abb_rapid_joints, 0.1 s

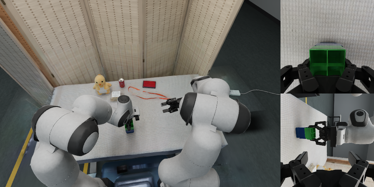R joints -15 14 -13 -131 59 83 73, 421 -218 236, -7 97 -24, -2 24 97, 85. L joints -32 9 2 -147 -1 155 11, 393 27 78, 0 0 -100, -100 -10 0, 60. Camera -100 -53 1078, 62 -2 -79, -6 -100 -2
T_ROB_R: MoveAbsJ [-14.9,13.9,-12.9,-131.4,58.5,82.6,73.3], vmax, fine, tool0;
T_ROB_R: g_MoveTo 84.8;
T_ROB_L: MoveAbsJ [-31.6,8.8,1.7,-146.6,-1.1,155.5,10.7], vmax, fine, tool0;
T_ROB_L: g_MoveTo 59.8;

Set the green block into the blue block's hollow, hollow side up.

T_ROB_R: g_MoveTo 84.9;
T_ROB_L: g_MoveTo 26.4;
